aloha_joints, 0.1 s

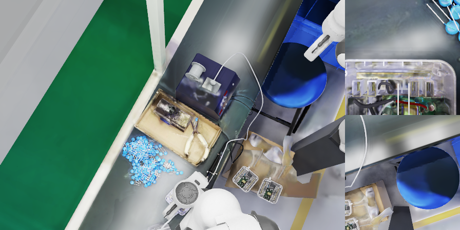R joints 1 -37 -1 -158 -1 121 44, 334 -385 320, 0 0 -100, 2 -100 0, 78. L joints -28 13 -2 -168 -38 181 50, 286 284 50, 0 0 -100, 5 -100 0, 12. Camera 274 354 1489, 18 -17 -97, -68 -73 0
[-0.484, 0.220, -0.033, -2.931, -0.657, 3.152, 0.878, 0.15, 0.015, -0.650, -0.018, -2.759, -0.017, 2.108, 0.773, 1.00]

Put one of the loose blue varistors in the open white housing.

[-0.474, 0.222, -0.043, -2.930, -0.662, 3.155, 0.880, 0.11, 0.015, -0.650, -0.018, -2.759, -0.017, 2.108, 0.773, 1.00]
